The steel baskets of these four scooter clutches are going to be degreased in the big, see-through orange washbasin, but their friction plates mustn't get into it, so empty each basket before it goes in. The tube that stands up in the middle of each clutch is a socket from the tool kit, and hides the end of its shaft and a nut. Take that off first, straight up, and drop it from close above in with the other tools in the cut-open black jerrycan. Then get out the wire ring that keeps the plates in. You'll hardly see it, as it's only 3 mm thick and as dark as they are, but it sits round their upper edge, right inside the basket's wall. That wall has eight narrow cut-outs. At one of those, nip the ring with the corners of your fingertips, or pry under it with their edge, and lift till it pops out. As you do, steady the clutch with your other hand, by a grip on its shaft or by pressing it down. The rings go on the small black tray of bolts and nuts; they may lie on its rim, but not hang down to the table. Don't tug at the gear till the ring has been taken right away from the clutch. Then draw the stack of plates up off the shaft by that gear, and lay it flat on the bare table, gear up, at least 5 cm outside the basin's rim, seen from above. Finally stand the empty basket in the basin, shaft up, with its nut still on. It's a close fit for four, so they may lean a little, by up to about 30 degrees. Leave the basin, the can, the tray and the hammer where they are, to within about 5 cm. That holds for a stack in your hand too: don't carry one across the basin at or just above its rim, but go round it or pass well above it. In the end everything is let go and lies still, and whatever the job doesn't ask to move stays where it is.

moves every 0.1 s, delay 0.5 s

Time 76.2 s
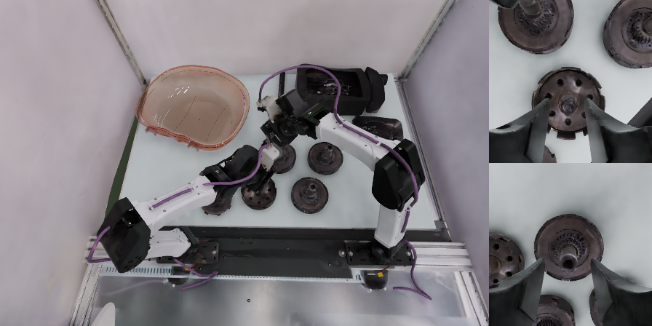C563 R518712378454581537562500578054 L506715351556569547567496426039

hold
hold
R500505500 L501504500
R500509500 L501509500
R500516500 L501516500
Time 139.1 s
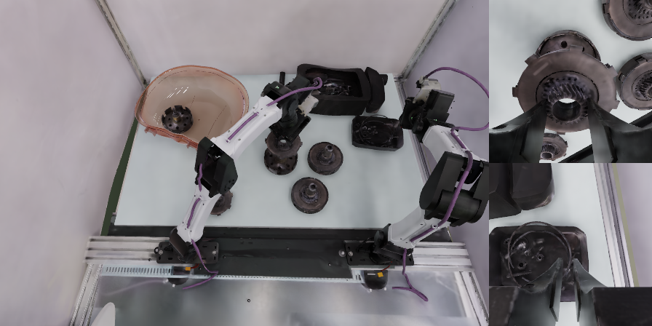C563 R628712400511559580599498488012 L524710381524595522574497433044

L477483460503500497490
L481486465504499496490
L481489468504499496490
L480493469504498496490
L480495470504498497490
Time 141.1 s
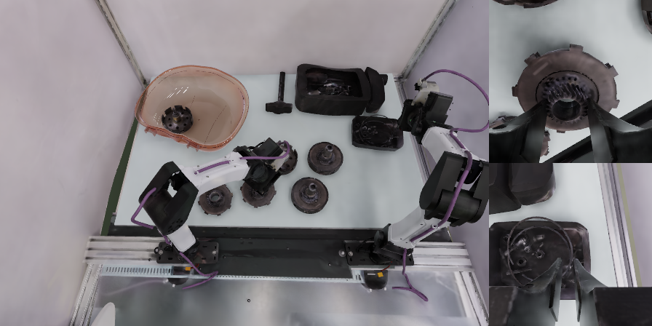C563 R627715398510560579599499489015 L502734347524595520574496433044

R454495467493484498507 L499509501
R455496466493484498512 L499509501
R455496466493484498508 L499509501
R455497466492484498512 L498508500500499502514
R456497465492484498507 L499505500500499501515
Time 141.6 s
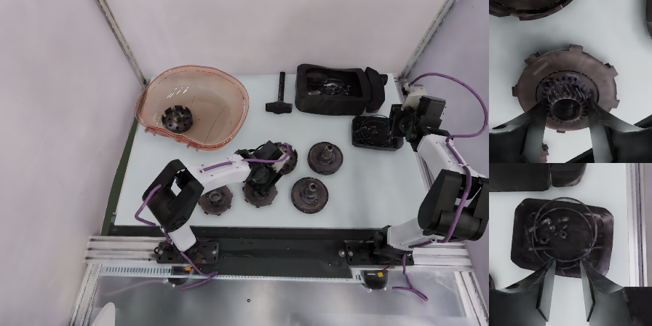C563 R614711391499561579600497503031 L503737349526594522574496433044

R456498464492484498508 L498499500500499501514
R457499463492485498500 L496494498
R460499464492486498500 L494480495497500503500
R463500466492487497500 L494465495497500503500
R473501471493489497500 L495460495498500502500
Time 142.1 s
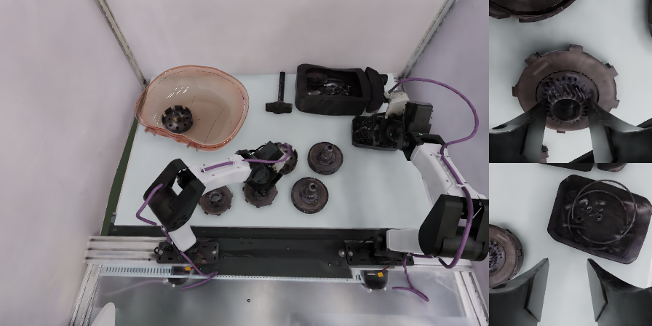C563 R599708381487566574598495522047 L504738349526594523574496433050

R475501472494490497500 L495452496
R477500473494491497500 L492451494498501502500
R476498474495491497500 L491454494497501503500
R472497471494490497500 L496459501499502501494
R469496469494489497500 L499465506500503500494
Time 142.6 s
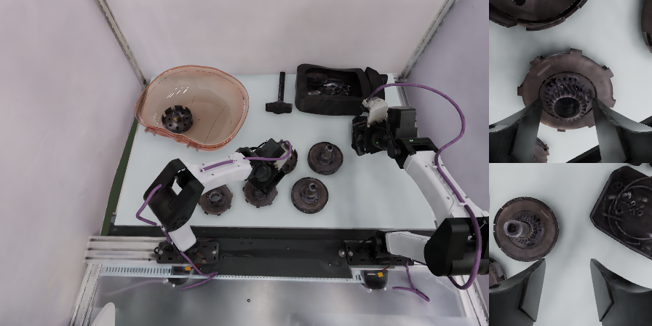C563 R583706370474570567592496540053 L505734351526593525575497434057

R465494467494488497500 L506476516503505497488
R464491467495489497500 L511486526505506495491
R465488469495490497500 L515496532506507494489
R466485471496490498500 L521500537507508492494
R467485473496491498500 L527497540508509490495
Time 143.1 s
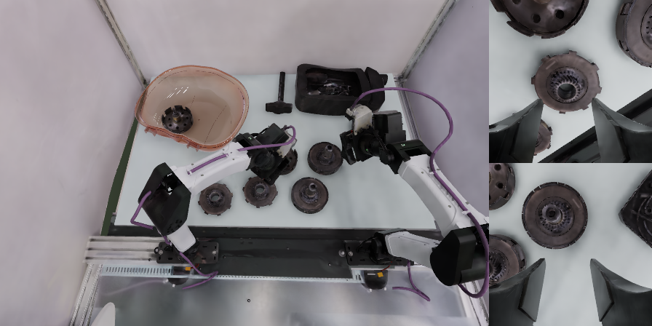C563 R573706362467574559585497552053 L508718353529592527574496433054

R469489473496492498500 L530493541509510488500
R479493480497496498500 L524491531508508490500
R483499483497498498500 L522492527507508490500
R486502487 L519493523506508492500
R485504487498500498500 L519495524506508492500
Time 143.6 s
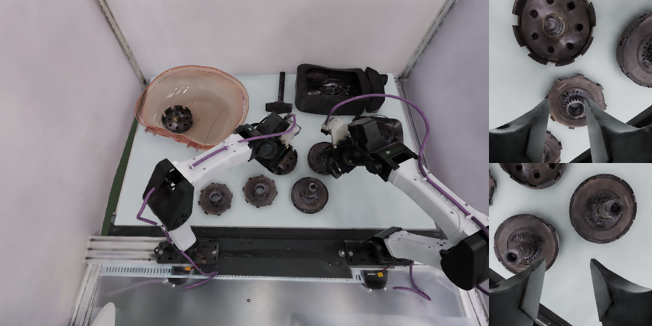C563 R558706351458578546573499568053 L513714364536587534572497431040

R488504490 L514496520505506494500
R492506493 L511497515504506495500
R494507495 L509497512503505495500
R494509494 L509499511503505496500
R495509494 L507501510502504497500
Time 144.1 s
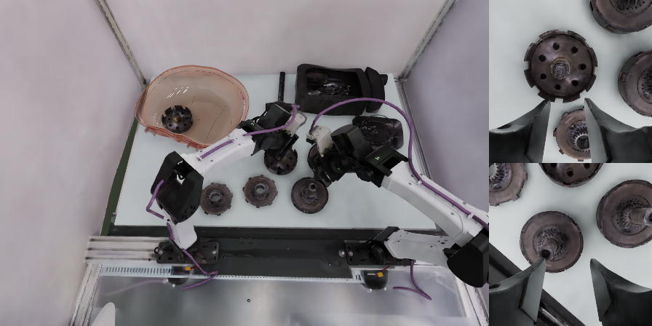C563 R549706343455580540566500575053 L521714375546580539568497426039

R496509495 L506503509501504497500
R497506496 L504502507501504498500
R496506496 L503504506500504498500
R496506496 L502506504500504499500
R497506496 L501507503499504499500
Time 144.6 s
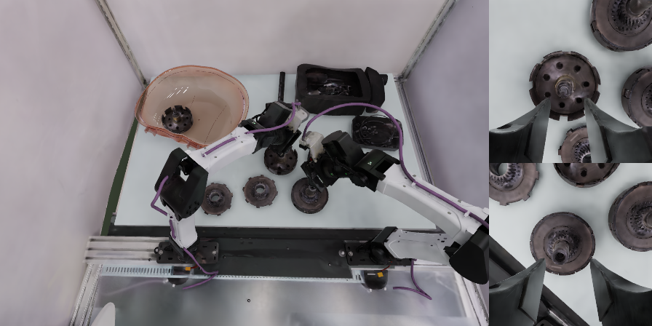C563 R545708340455581539566500575053 L525714380551575542566497425039

R499505497 L499506501499503500500
R501503499 L498506500499503500500
R501501499 L497505499499503500500
R501502498 L497506499498503500500
R501502498 L496506498498503501500
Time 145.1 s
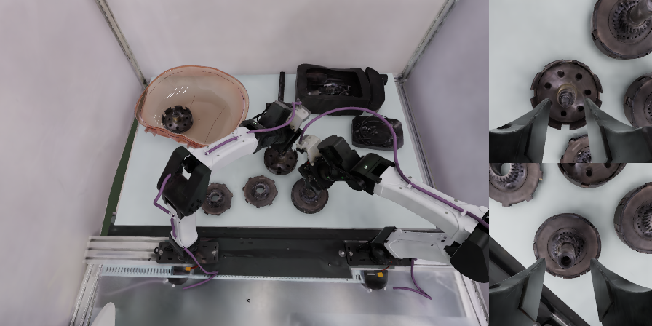C563 R543710339455581539566500575053 L527714382553573543565497424039

R501502498 L497506498498503501500
R502502498 L498505497498502501500
R502501499 L499505497
R502501499 L499504497
L498503498
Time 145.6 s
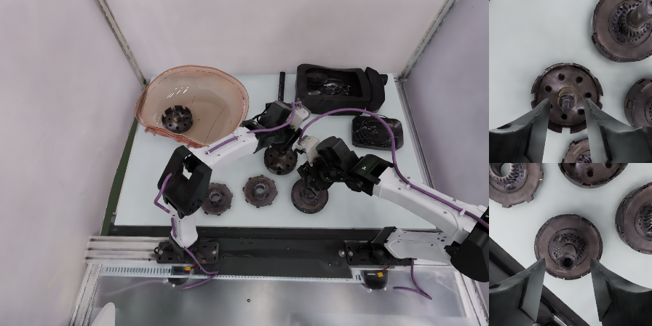C563 R543711339456580539566500575053 L527715383554572543564497423039

R501501498 L498502499
L498501499
hold
hold
hold
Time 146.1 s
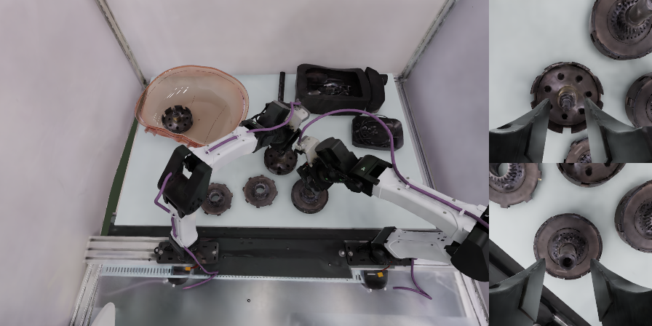C563 R543711339457581540567499574053 L527715383555573541562496422039

hold
hold
hold
R499503500 L500506502
R499507500 L500512502
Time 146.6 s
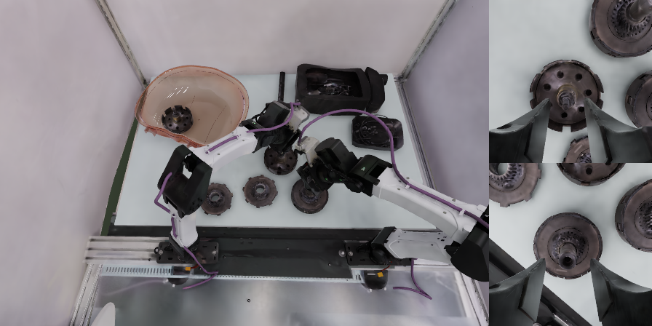C563 R543711339457581540567499574053 L527716382555573540562496422039

R498514501 L500519503
R496518503 L502523504
R494519505502500502500 L503516506
R492518506503500503500 L505507507503500497500
R492513508504500504500 L506499508504500497494
R491508509504500504500 L506495507504500497494
R492502509504500504500 L505496505503501497491
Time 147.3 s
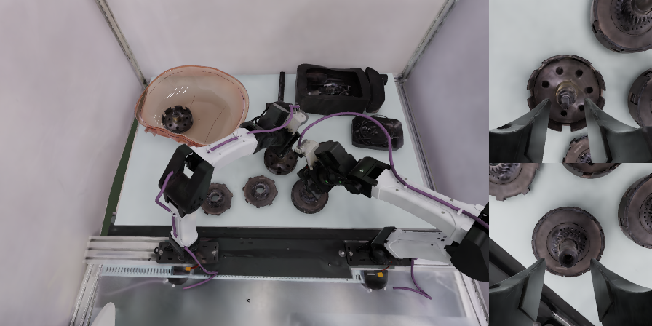C563 R545715337459583538567499574053 L526721381553575539563495422039

R492499509503500503500 L504496504503501498494
R493498507503500503491 L504497504503501498468
R494498506502500502491 L504497504503501498471
R495498506502500502493 L504497503502500498483
R496498505502500502500 L503498503502500499492
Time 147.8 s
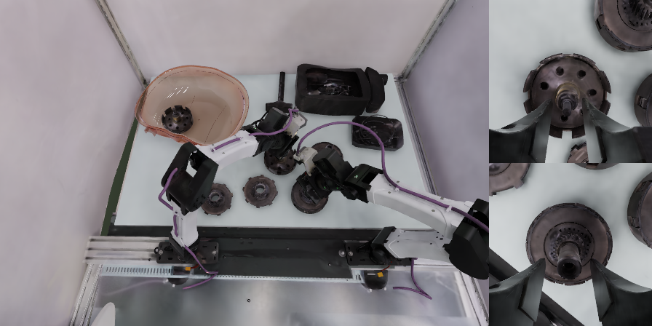C563 R545723336459583537567500574053 L525725382553575539563495422033

R496497505502500502500 L503497503502500499491
R496497504 L503498503502500499491
R497498503501500501489 L503498503
R499499502501500501489 L503498503
R499499501501500501492 L503498503
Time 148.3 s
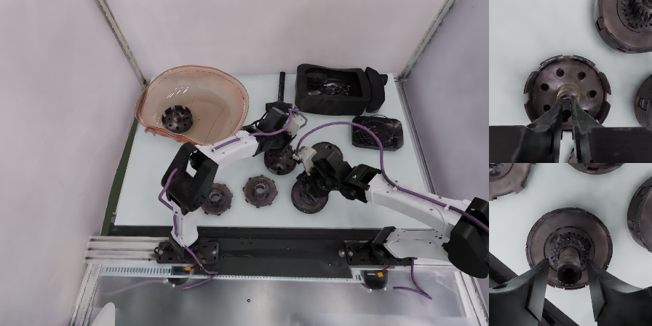C563 R544723337458582538567499574044 L526724382554575539563496422009

L503498503
L503498503
L503498503
R501500499500500500466 L504493504
R501500500500500500466 L505489505
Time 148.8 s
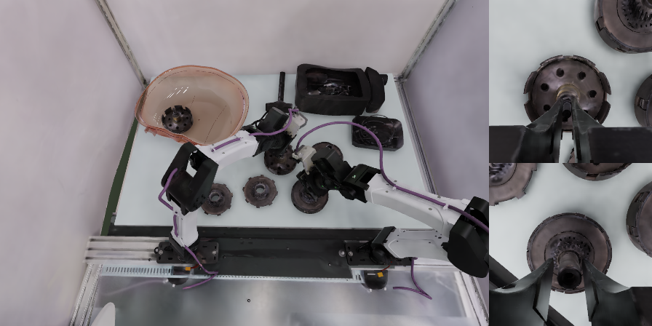C563 R543723338457581539567499574034 L526724382554575539563496422009

R500499499499500500478 L507476507
R500499498499499500477 L509464510
R500494498499499500477 L509449510
R500489499 L509435509503500497491
R500486499 L508428508505500496491
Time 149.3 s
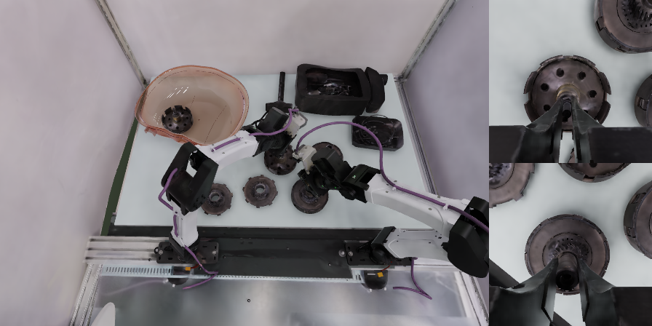C563 R543723339457581541567498574023 L526724382554575539563496422009

R500486499 L509430509507500493491
R499469499 L512410512510500491491
R499471499 L514415515512500489491
R499474499 L514419516513499488491
R501484499 L514431515513499488491
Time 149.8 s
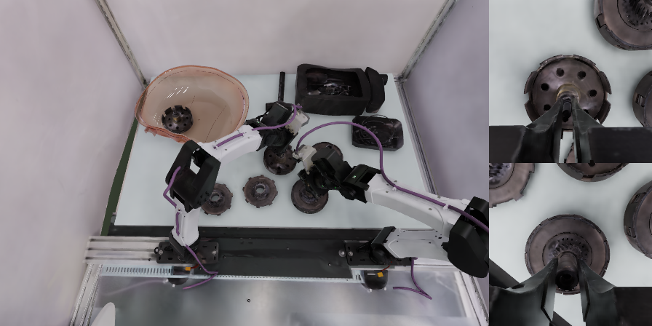C563 R543723339457581541567498574024 L525724382549580534563494422009

R501473499 L511416511512499489491
R499472502 L510417511512499489491
R498473503 L512418513513499488491
R499483502 L513428514514500487491
R501484500 L510425511513500488491
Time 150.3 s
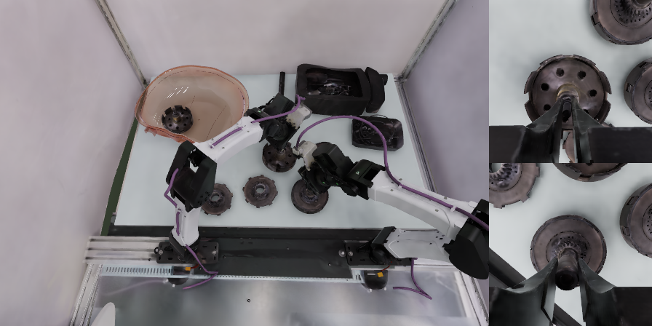C563 R543717339457581540567499574024 L525716381547583531563494422009

R499483502 L509427510512499489491
R498482504 L510427511513499488491
R497479505503501502490 L511424512513499487491
R497481504503501502490 L510430511513499488491
R497478505503500503490 L509424510513499488491
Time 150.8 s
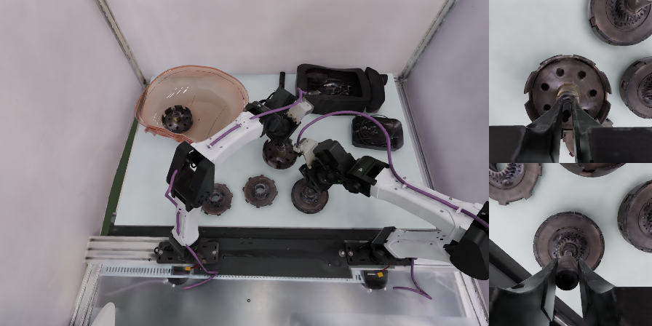C563 R543713338458582538567499575024 L525710381547583531563494422009

R496480505503500503490 L510429511513499488491
R496478505503500503490 L509427510512499488491
R496478504503500502490 L509428510512499488491
R497477504502500502490 L508430509512499489491
R497480504502501502490 L507431508512499489491
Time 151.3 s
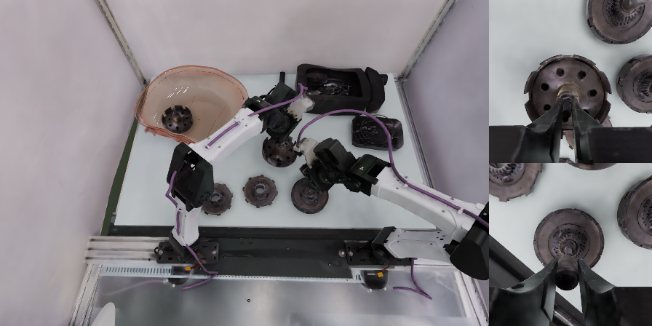C563 R544712338459583538567499575024 L525705381546583531563494422009

R497483504502501502490 L506432507512499489491
R498486504 L506433507512499489491
R498487504 L506434507512499489491
R497487505502501502490 L506434507512499489491
R497488504503500502490 L506436507512499489491
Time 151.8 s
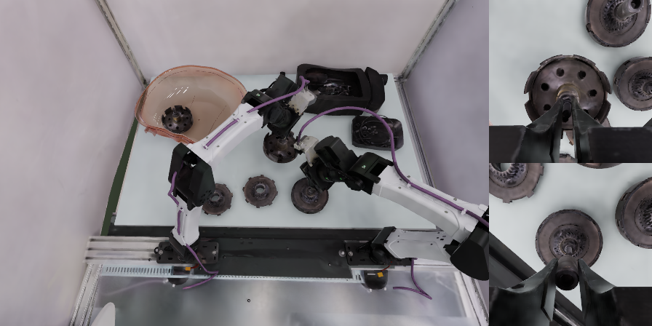C563 R543709338458582538567499575024 L526699382547582531563494422009

R498492503 L505439507512499489491
R500497501 L505441506512499488491
L505443506512499489491
L505443506512499488491
L506443507512499488491
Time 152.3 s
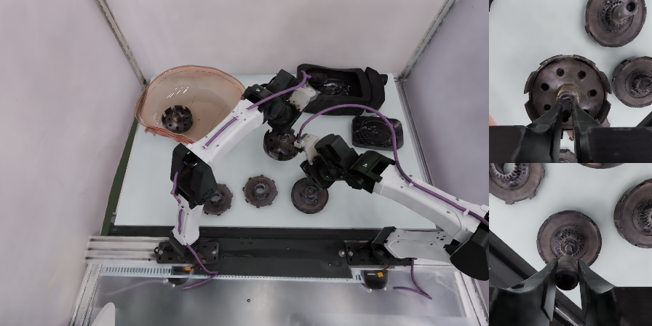C563 R543707338457582539567499575024 L526696382547583531563494422009

L506445507512499488491
L505449506512499489491
L503458504510500491491
L502467502508500493491
L502475502506500494491
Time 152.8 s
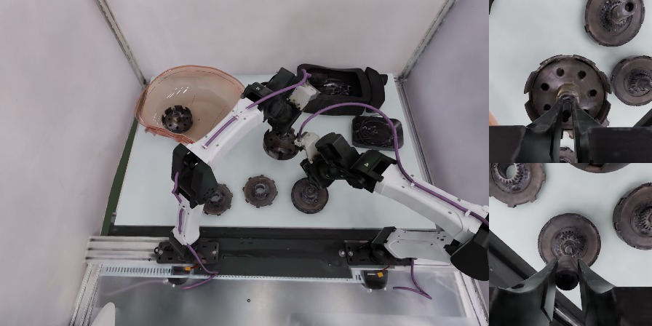C563 R543705339457581539567499575024 L526694382547583531563494422009

L503486503504500496491
L503496503
L504503504
L504505504
L504505504
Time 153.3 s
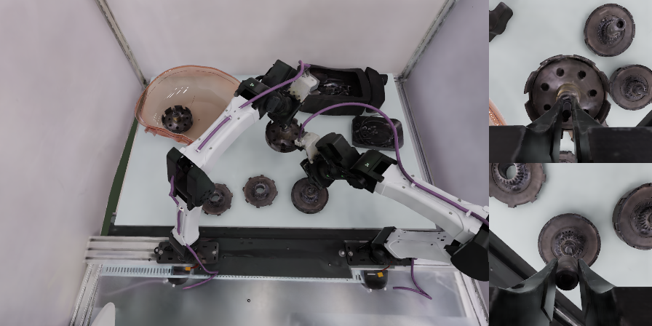C563 R543705339457581540567499575024 L527683383552577538562496422009

L504505503
L503505503
L502506502
L502507501
L501507500
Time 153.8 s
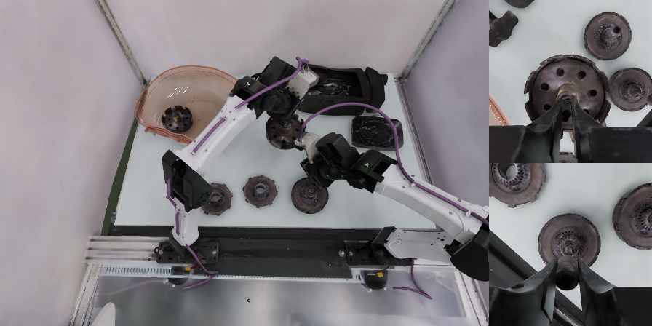C563 R543705339457581540567499575024 L527679384554574540562497422009

L501507500
R501500503500501500490 L498507502
R502500506 L495506503
R505499515501503501490 L486505507
R508499523502504501490 L478505511498499501491
R511500534503506501490 L467504515499497502491
R511501540504506502490 L460504516499495502491
R511501545505506502490 L455504515499491503491
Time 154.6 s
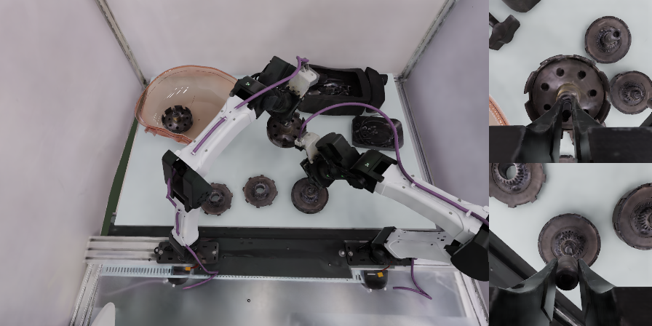C563 R542705339457581540567499575024 L527679384555573541562497422009

R510500546505505503490 L454500513500489502491
R509498547506505503490 L455493510501487501491
R509497547506505503490 L455487509503485500491
R509498547506505503490 L454483510503483500492
R510498547506505503490 L453483511504482500491
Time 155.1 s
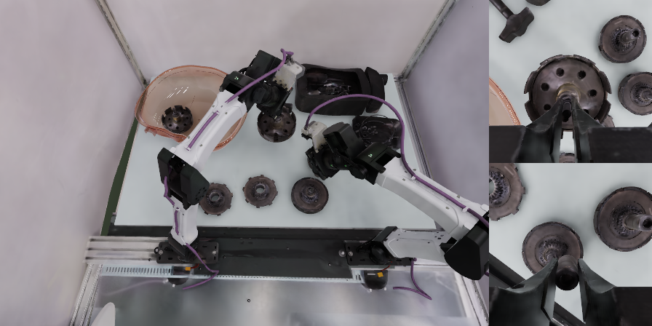C563 R547704348460579546573498568024 L518681392552574543568495427009

R510498548506505503490 L452486512503481500491
R510498547506506503490 L451489512502480501491
R510498548506506504490 L451491512501480501491
R511498548507506504490 L451492512501480501491
R512498548507506504490 L452492512501480501491
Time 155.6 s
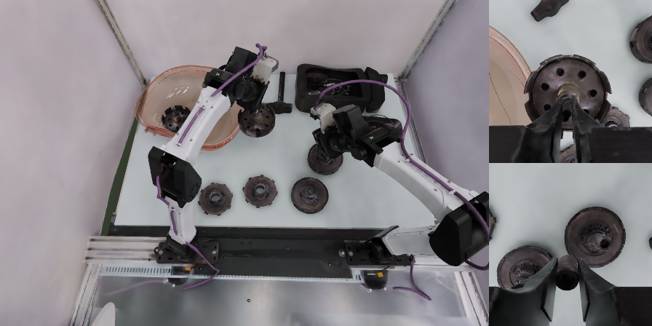C563 R553704365463576554579496561024 L501683399543575550580495440009

R512498549507506503490 L452491512502480501491
R512497549507506503490 L453492513502479502491
R512497549507506503490 L454492515502479502491
R513497549507506503490 L456495516502481502491
R513498548506507504490 L459499517502483502491
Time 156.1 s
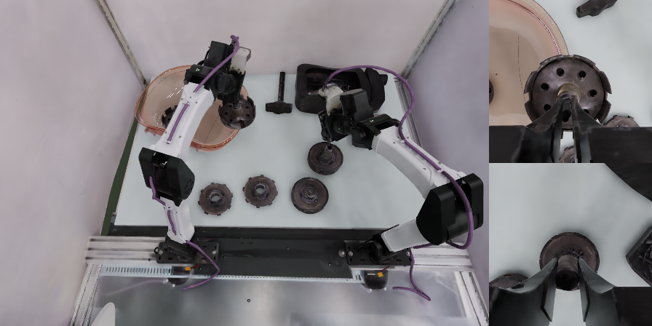C563 R558703382467571562585495552024 L482682407530575559592495460009

R513498549506507504490 L464513517501487502491
R514499548506507504490 L468525516500489502491
R514499548506508504490 L474539514499493502491
R515499548506509504490 L478549512498496503491
R515499548506509504490 L481552508498498503491
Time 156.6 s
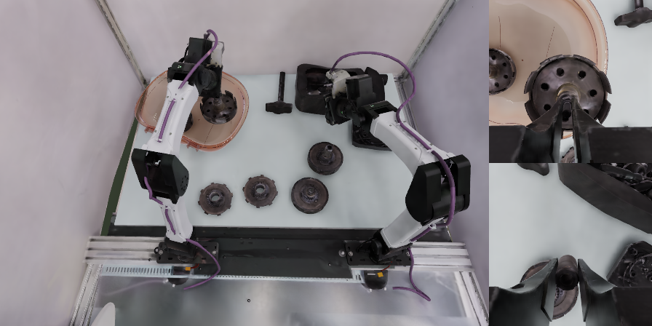C563 R563702399471566569590494544024 L465681411516574565598494482009

R516499548506510505490 L484548507499499503491
R518500547506510505490 L488544508
R519500547506511504490 L492541508503501502491
R519501547506511504490 L496540508503502502491
R518500548506511504490 L498540505503502502491
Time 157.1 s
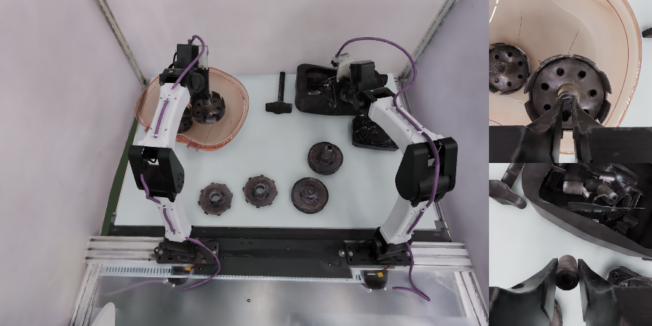C563 R568701416475561575593493536024 L454691416509574566600494493009

R519501548506511504490 L499538504502502502491
R520501547506511504490 L498539504
R520507542505510504490 L498534503
R519513538503510504490 L498531503
R516525530501508503490 L498525501
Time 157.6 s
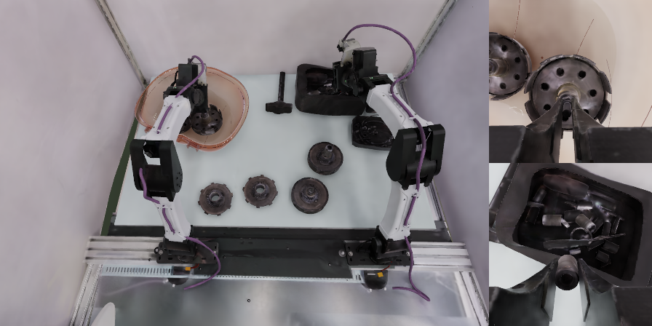C563 R573700434481556581596494527024 L449708417507575566600495495009

R514533525500507503490 L498519500
R511544517499505503490 L497514500
R509546515501505502490 L498512499
R508542514502504502490 L497512498499501503491
R507542511502503502490 L497513497498501503491
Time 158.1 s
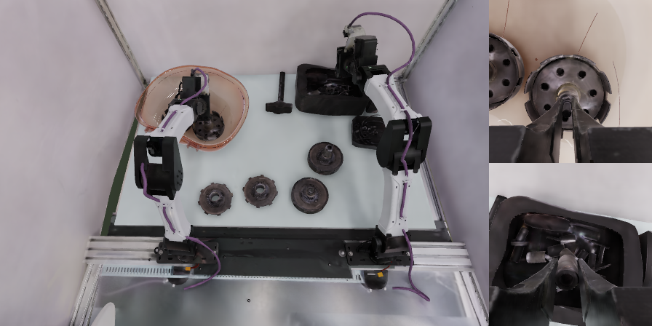C563 R578699451487548587598495517024 L450719417508574567600495494009

R507538509501503502490 L497514496497501503491
R507534506500503502490 L497514495497501503491
R507526504500503502490 L498513495497500502523
R506520502500503502490 L498510496497500502523
R505518501500502502490 L498506497498500501521
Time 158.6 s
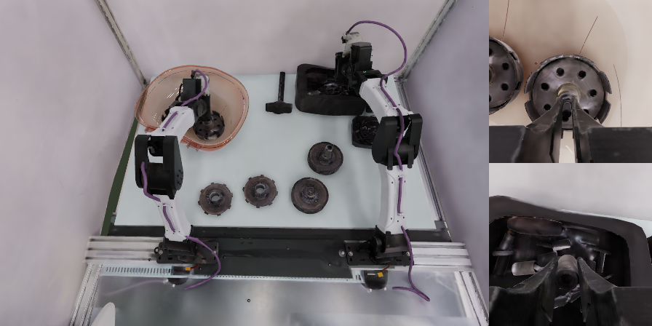C563 R580711456489548587599496515024 L450719418508572569600495494009

R505519500499502502490 L498517484491500502500
R505519500499502502490 L497526475486500502500
R505518500498502502490 L498529474484499502500
R504517500498502502490 L498529474484500501500
R502513500499502501514 L499517475485500501500
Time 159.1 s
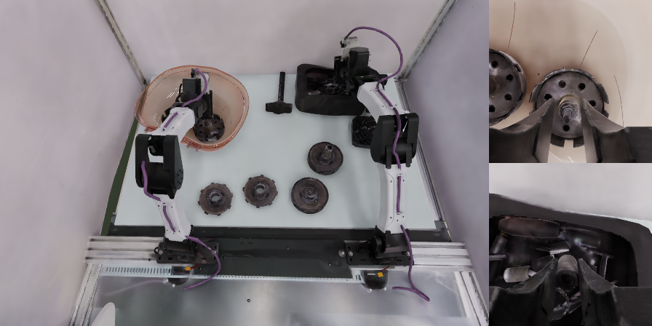C563 R580716458490547588599495514024 L450717423508566575600496493030

R501508500499501501511 L499505477487500501500
R499502500500500500510 L499502481489500501500
R499489500 L500487487492500500500
R499480499 L500476490495500500500
R499477499 L500479491495500500500
